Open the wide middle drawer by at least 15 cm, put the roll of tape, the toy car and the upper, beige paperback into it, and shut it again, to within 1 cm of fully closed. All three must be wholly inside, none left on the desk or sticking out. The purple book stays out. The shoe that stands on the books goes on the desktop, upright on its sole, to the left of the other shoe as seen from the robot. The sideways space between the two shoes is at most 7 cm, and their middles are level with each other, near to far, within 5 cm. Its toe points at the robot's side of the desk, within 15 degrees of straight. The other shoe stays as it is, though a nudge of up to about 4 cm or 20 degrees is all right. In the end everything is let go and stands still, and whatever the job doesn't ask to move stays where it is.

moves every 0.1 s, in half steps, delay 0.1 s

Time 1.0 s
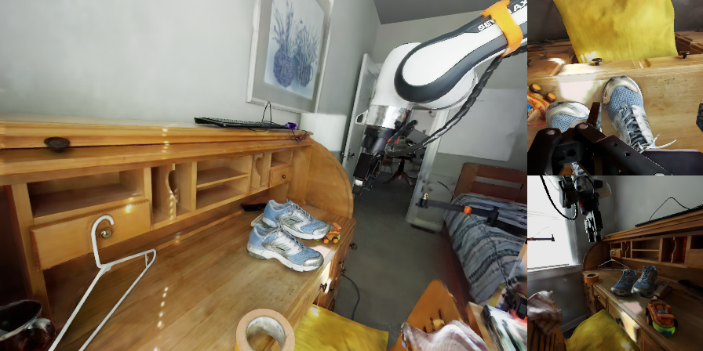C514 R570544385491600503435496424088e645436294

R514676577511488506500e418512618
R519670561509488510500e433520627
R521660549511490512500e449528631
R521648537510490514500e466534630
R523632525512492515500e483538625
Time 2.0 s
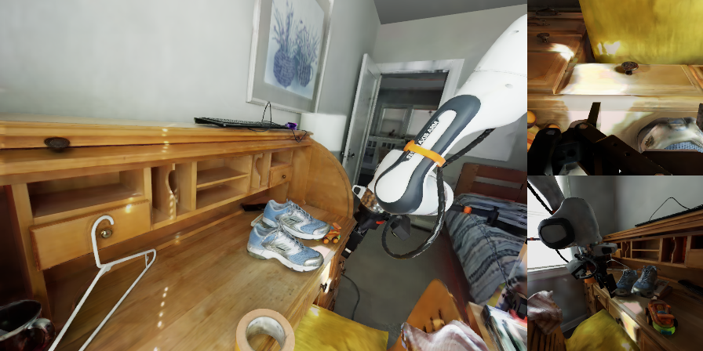C514 R578595399478596516441500419088e630445335

R504528501509498511500e524528553
R499516502506498508500e518518534
R499504504504498506500e511510518
R497498503506496502500
R499494504504496501500
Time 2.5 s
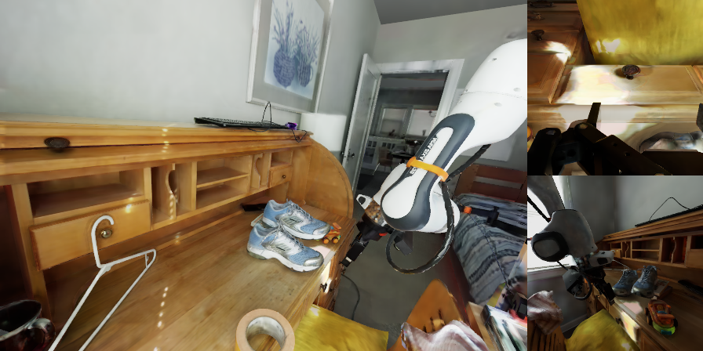C514 R579601398473595518440499420088e633450344

R501494504
R501494503
R503496503
R504496501
R504498501
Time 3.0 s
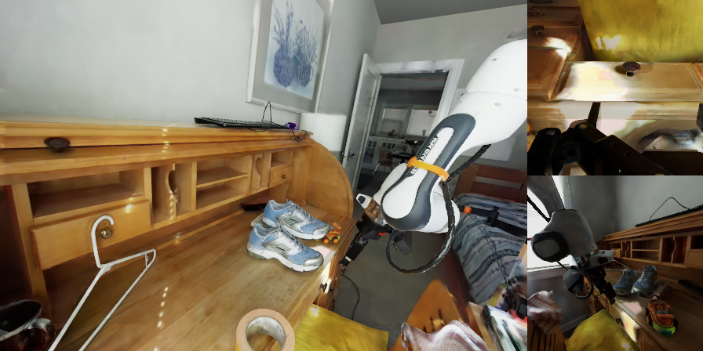C514 R578600399472594519441499419088e634450344

hold
hold
hold
hold
R495528502500500500473
R489558507500500500473
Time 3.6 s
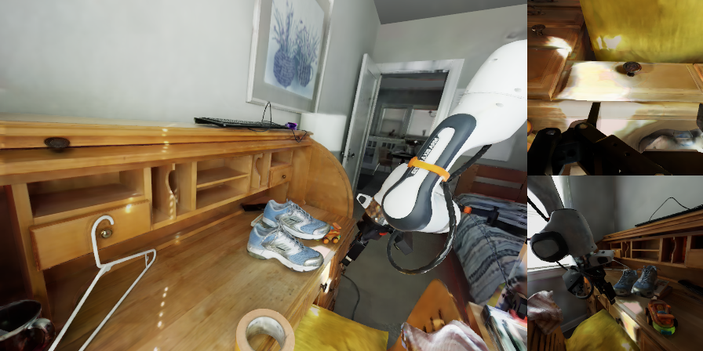C514 R578600399472594519442500419087e634450345

R484578509500500500477
R478600514500500500488
R472610520
R475606525
R476608528
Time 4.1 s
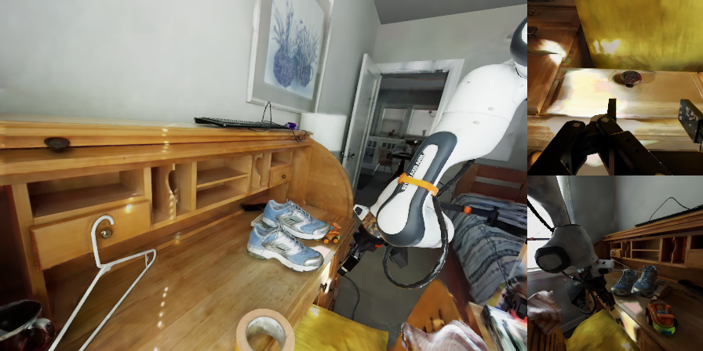C514 R576611399471594520443500418062e630458353

R477604530
R483584526
R483576526
R486568523
R488556521
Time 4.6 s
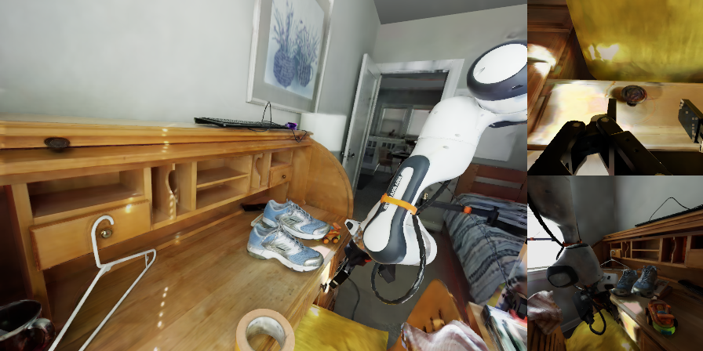C514 R573625401470594519443498418062e626470364

R491552520
R492548518
R494546517501504496500
R497538514502504494500
R498536512502504494500
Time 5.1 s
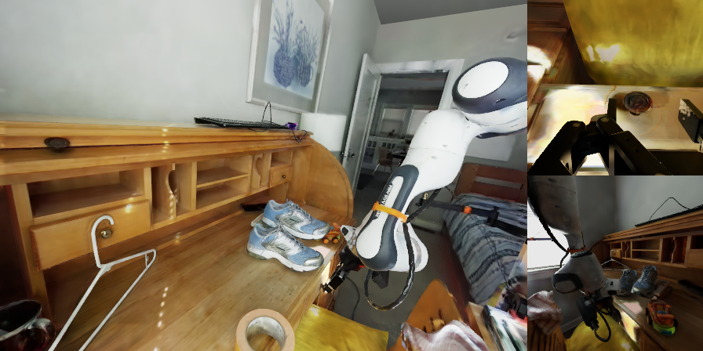C514 R571631403470593519443498418062e624476367

R498534512502502494500
R496534511
R497536514
R500536513
R502530511500502494500
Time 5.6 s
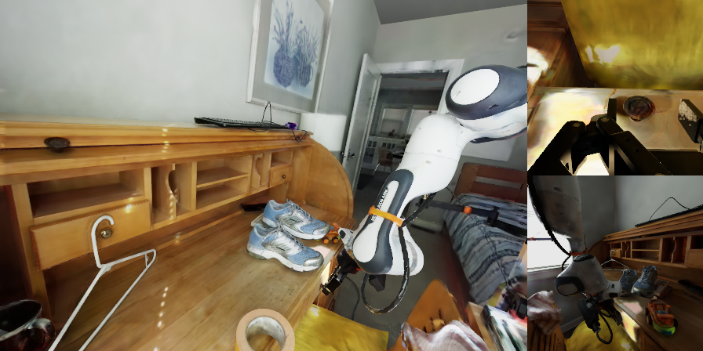C514 R570634403470593519443498418062e623479369

R503526510500504494500
R503522510502502494500
R504518508
R504518508
R504518508
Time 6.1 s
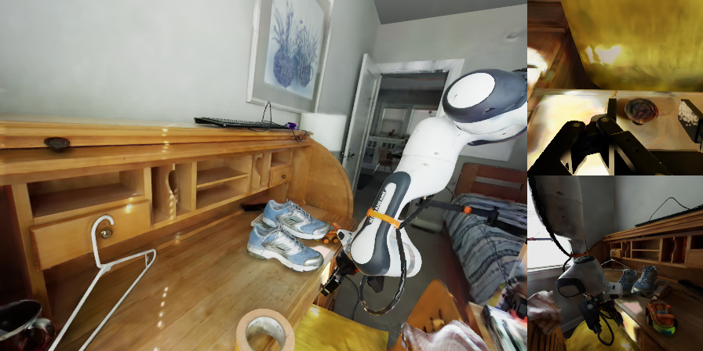C514 R570635404470593519443499418062e622481369

R502516505
R499512504
R499506502
hold
R504498501
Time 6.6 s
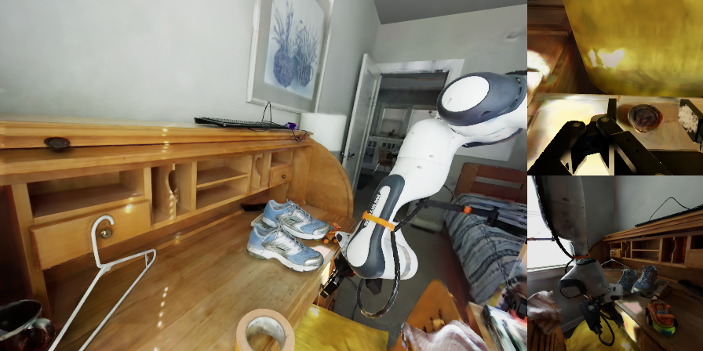C514 R570637405472594520442500418062e619482369

R504498501
hold
hold
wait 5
R501496498497500501460
R501496498497500501460
